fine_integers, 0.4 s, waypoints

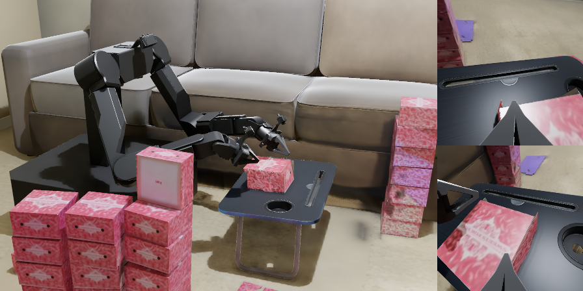R 546 -64 367, 70 52 -49, 48 -85 -21, 0. L 627 69 360, 83 -28 -48, -24 -96 15, 0. Camera 992 -1665 1029, -32 88 -34, 94 34 0
54607,-6351,36678,-23471,-4673,-12652,0,62742,6874,35992,24982,-1932,14454,0

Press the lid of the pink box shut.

52863,-4825,35748,-23453,-6375,-13601,0,64544,5717,35235,25348,-2785,15698,0
